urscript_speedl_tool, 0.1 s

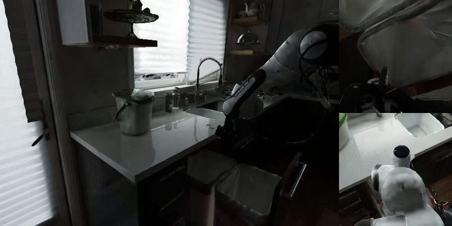R 325 441 988, -8 96 27, -94 1 -33, 85. Camera 427, 0 28 96, 100 -1 0

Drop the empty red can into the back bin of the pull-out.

speedl(in_tool([-0.006, 0.001, 0.005, 0.00, -0.01, -0.02]), a=5)
rq_move(0)
